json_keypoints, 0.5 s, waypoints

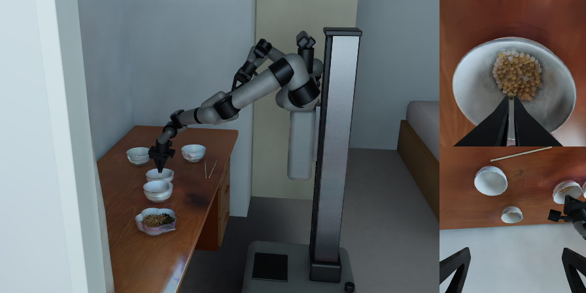R 272 -240 370, 55 7 -83, -1 100 8, 89. L 556 13 73, 13 -2 -99, -99 -2 -13, 5. Camera 70 1790 845, 12 -93 -34, -99 -13 0
{"right": {"points": [206.1, -248.6, 470.3, 272.7, -294.8, 366.3, 271.7, -185.9, 374.7]}, "left": {"points": [540.4, 15.7, 192.2, 543.6, 12.7, 71.6, 568.0, 13.1, 74.8]}}

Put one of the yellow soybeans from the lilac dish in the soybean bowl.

{"left": {"points": [540.4, 13.4, 161.1, 546.1, 9.9, 40.8, 568.1, 10.1, 43.8]}}
